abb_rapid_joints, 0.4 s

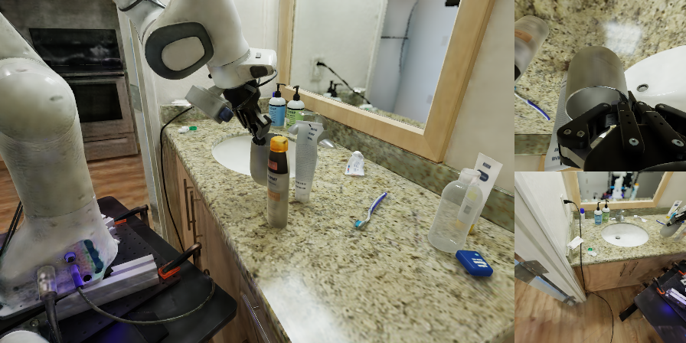R joints -8 -29 -15 -170 6 166 -15, 398 -133 135, 43 -2 -90, 22 97 8, 7. Camera -92 -574 374, 66 61 -44, 68 -73 2
MoveAbsJ [-7.5,-28.7,-14.6,-169.6,6.3,166.5,-15.2], vmax, fine, tool0;
g_MoveTo 7.1;

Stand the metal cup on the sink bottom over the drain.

MoveAbsJ [-9.2,-30.6,-13.3,-170.7,4.0,165.7,-12.6], vmax, fine, tool0;
g_MoveTo 0.5;
